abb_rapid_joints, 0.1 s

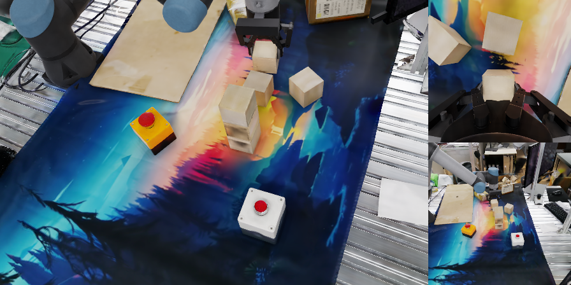R joints -174 -66 109 -132 -90 81, 542 187 54, -1 -1 -100, -97 -25 1, 57. Camera 853 -436 770, -37 39 -84, 88 45 -18
MoveAbsJ [-174.3,-65.9,108.7,-132.3,-90.2,81.5], vmax, fine, tool0;
g_MoveTo 57.2;

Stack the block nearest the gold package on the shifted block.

MoveAbsJ [-174.4,-67.7,107.9,-130.0,-90.2,81.4], vmax, fine, tool0;
g_MoveTo 17.3;
